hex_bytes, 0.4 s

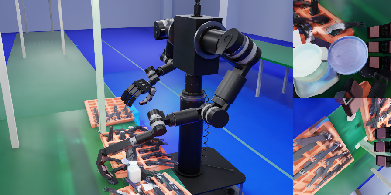R -76 782 2017, 13 64 -75, -96 -12 -26, 80, tips -30 89 162, -5 172 196, -9 197 172, -7 217 144. L -145 892 1315, -23 89 40, 63 -17 75, 60, tips -24 -98 158, -20 -158 170, -26 -182 148, -27 -199 119. Camera 945, 0 34 94, 100 0 0

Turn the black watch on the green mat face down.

8008008008008008005078008008008008008008008008008008008007EC7CB7F78107C17E481F80080080081C8167EA800800800800800800
